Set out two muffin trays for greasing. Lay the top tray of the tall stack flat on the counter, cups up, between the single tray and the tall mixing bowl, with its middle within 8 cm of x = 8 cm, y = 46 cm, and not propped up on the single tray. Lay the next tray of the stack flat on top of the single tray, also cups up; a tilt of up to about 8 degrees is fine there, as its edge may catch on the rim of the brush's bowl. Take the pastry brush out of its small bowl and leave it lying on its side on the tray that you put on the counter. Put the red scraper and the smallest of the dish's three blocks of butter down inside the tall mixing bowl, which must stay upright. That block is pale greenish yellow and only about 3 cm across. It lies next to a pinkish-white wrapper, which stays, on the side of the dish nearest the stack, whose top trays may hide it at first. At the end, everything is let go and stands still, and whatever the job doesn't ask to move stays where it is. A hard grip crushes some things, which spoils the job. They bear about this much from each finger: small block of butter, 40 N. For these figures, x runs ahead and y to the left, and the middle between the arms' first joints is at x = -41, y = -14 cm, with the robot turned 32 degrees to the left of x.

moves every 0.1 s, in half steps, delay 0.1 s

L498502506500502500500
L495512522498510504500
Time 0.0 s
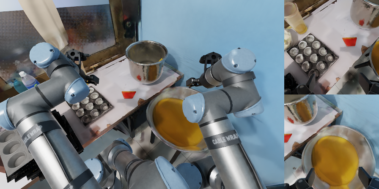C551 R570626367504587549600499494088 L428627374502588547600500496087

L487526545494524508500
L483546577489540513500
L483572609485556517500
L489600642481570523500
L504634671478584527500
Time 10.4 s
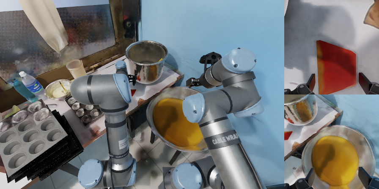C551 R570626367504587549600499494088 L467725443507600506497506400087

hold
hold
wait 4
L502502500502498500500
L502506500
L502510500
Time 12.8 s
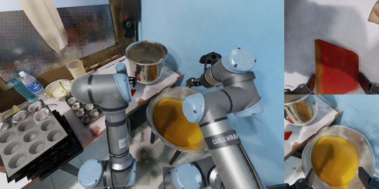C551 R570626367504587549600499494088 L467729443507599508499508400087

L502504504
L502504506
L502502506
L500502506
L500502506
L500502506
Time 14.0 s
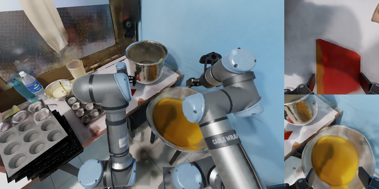C551 R570626367504587549600499494088 L467730445507600504498504400087

L500500500490500499500
L500500500494500500500
hold
hold
hold
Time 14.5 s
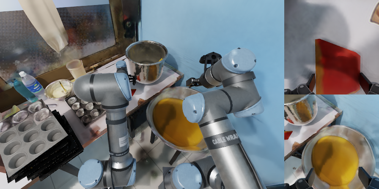C551 R570626367504587549600499494088 L467730445508600498498498400087

hold
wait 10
L500500500496500500500
hold
hold
L500500502498500500487
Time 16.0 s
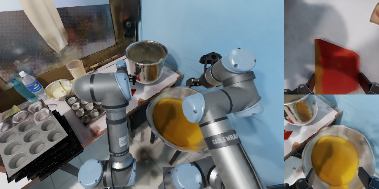C551 R570626367504587549600499494088 L467730444508600497498497400087

L500502500500500500487
L500502500500500500487
hold
L500502496500500500490
L500502496500500500490
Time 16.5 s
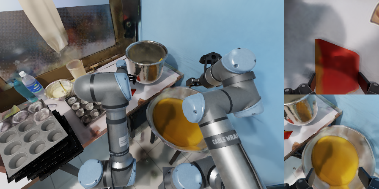C551 R570626367504587549600499494088 L467730445508600497498497400084

L500502496500500500490
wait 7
L500500496
L500500500
hold
L500498500
L500496500
hold
hold
hold
hold
hold
L493478492
L485458483
L480420469502494500490
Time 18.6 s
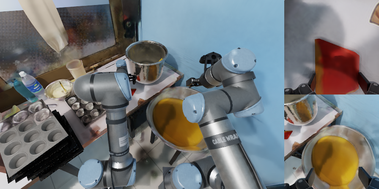C551 R570626367504587549600499494088 L467729445508600497498497400084

L477388456504488498490
L477362448506482498490
L479346443506478496490
L482338439508476496490
L484334439508474496490
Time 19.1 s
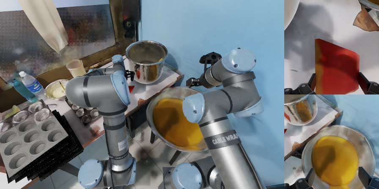C551 R570626367504587549600499494088 L464715440508600499503499400084

L486330439508474496490
L490330441508472496490
L497326452508472496490
L504326462508470496490
L517324483510470497490
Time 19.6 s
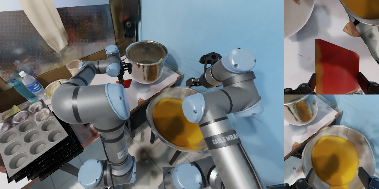C551 R570626367504587549600499494088 L462687431510599505518503402084

L528324500510468497490
L545330523510470497490
L558338542510470497490
L572350563510472497490
L581362579508472496490
